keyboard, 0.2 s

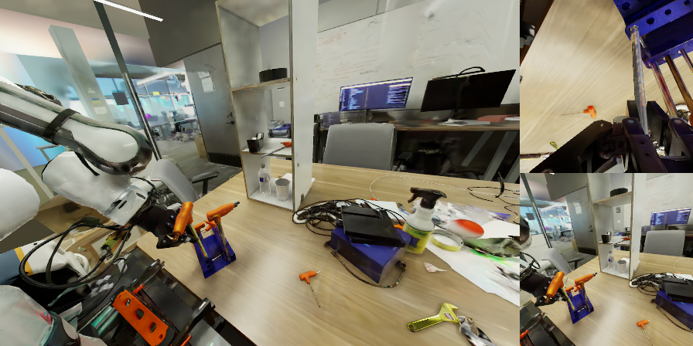R -237 355 357, 58 80 14, -5 -14 99, 11. Camera 552, -4 42 91, 99 10 0

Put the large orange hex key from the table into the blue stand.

> d1 f6 w8 k4 j1 x11
